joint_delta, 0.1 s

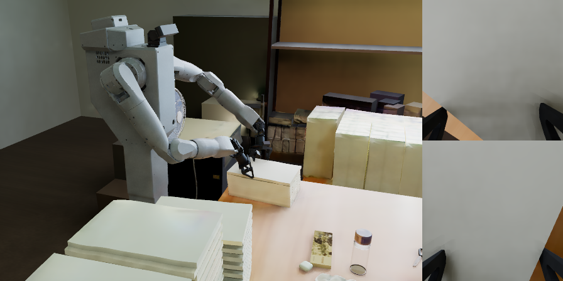R joints -30 9 73 59 -72 -26 -46, 489 335 155, 46 30 -83, 35 -93 -14, 90. L joints 34 68 -72 -62 40 2 49, 504 539 155, 19 -45 -87, -82 -57 11, 90. Camera 935 -1673 1098, -31 89 -34, 95 32 0

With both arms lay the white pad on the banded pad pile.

R499500501499499496496499 L500499501499498503490499
